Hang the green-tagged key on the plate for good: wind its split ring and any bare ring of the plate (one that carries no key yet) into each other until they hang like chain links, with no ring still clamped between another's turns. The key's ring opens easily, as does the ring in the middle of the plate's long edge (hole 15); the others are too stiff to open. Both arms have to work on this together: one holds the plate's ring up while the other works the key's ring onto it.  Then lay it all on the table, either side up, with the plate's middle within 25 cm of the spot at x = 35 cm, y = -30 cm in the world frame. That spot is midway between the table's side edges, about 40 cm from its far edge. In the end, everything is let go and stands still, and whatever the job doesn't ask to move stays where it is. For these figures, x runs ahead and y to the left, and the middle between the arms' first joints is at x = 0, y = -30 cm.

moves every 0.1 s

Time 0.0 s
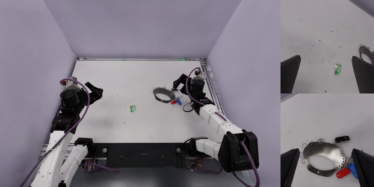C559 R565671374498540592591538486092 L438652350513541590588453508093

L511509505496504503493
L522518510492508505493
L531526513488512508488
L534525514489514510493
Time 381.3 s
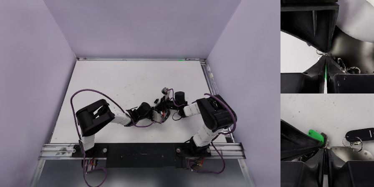C559 R524706345416541535552545572002 L527706344567558546496565424004

R500501498 L494506499
R500501498 L495506499
R501501498 L495506499
R500501498 L495505499
R500501498 L495505499
R501501498 L495505499
R501501498 L495505499
R501501498 L495505499
R500501498 L496505498
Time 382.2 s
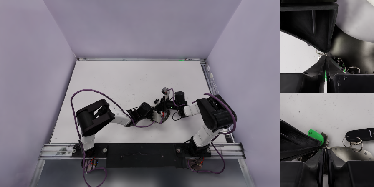C559 R524706345416541535552545572002 L527706344567558547496566425004

R500501498 L497505498
R501501498 L497505497
R501501498 L498504498
R500501498 L498503498
L498503498
L498503498
L498503498
L498503498
L498503498
L498503499
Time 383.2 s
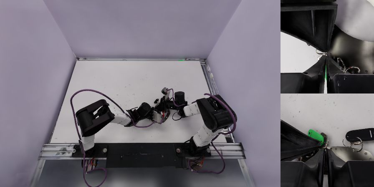C559 R524706345416541535552546572002 L527706344567558546495565425004

L498503499
L499503499
L499503499
L499503499
L499503499
L499503499
L498503500
L497503500
L497503501
L496503502
L495503502
L495503503
L495503503
L495503503
L495503503
L495503503
L495503503
L495503503
L495503503
L495503503
L495503503
L495503503
L495503503
L495503503
L495503503
L495503503
L495503503
L495503503
L495503503
L495502504
L495502504500499501497
L495502504501498501497
L495502504
L495502504
L496501504
L496501504
L496501504
L496501504
L496501504
L496501504
L496501504
L496501504
L496501504
L496501504
L496501504
L496501504
L496501504
L496501504
L496501504
L496501504
L496501504
L496501504
L497499502
L498497499500500500497
L496496500
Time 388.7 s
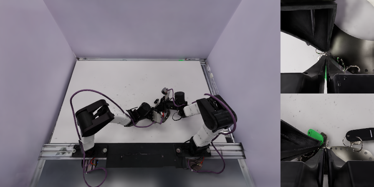C559 R524706344416541534552546572002 L526706343566560546494565424004

L495495501
L498494504
R501500502 L499493505
R501500503 L500494506501500497497
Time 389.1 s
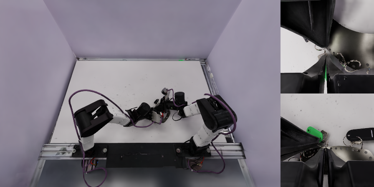C559 R524706344415541534551546572002 L525706343565561546493564424004

R501500502 L500496506501500497497
R501500503 L502497506501500497497
R501500503 L502497506502500497497
R501500502 L502497506502500497497
R501500502 L502497506502500497497
R501500502 L502497506502500497497
L502497506502500497497
L502497505502500497497
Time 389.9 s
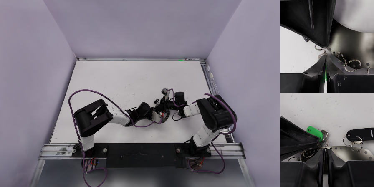C559 R524706344415541534551546572002 L525706343565561545494564423003

L502498505
L502498505
L503498503
L503498502
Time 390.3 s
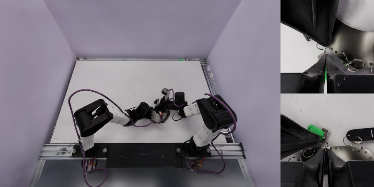C559 R524706344415541534551546572002 L524706344565560546494564424003

L503498501
L503499501
L503498501
L502499500
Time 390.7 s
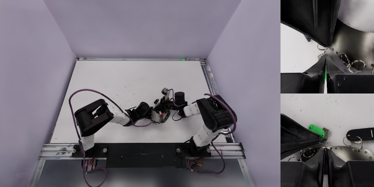C559 R524706344415541534551546572002 L525706344566559546495565424003

L502499500
L502498500
L502498499
L502499499
L502499500
L502498500
L502498500
L502499500
L502499499
R499499500 L502498500
R498499499501499501499 L502498500
R498498498 L502499500
R498498498500498501499 L502498500
R498498498 L502499500
R498498498 L501499500
R499498499 L501499500
R499498499 L501499500
R499498499 L501498500
R499498499 L501499500
R499498499 L501499500
R499498500
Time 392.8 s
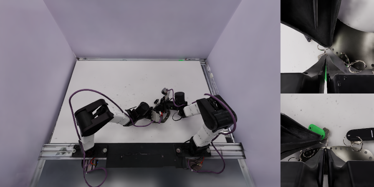C559 R524706344415541533551546573002 L525706344566559546495565424003

R499498500
R499498500
R499498499
R499499499
hold
R499498499 L502498500
R498498498 L502497501501500499497
R498498497500499502499 L503496502501500498497
R498498497 L503495503502500497497
R498498497 L504494503502500497497
R498498497 L504493504502499496497
R498498497 L505492504503499496497
R498498497 L505491505503499495497
R498498497 L506489506504499495497
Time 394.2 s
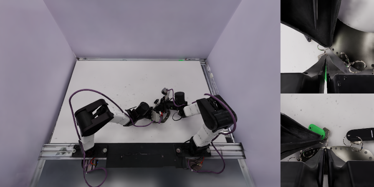C559 R524706344415541533551546573002 L525706344566559547495565424003

R498498497 L506488506504499494497
R498498497 L506489506504499494497
R498498497 L506489506504499494497
R498498498 L506489505504499494497
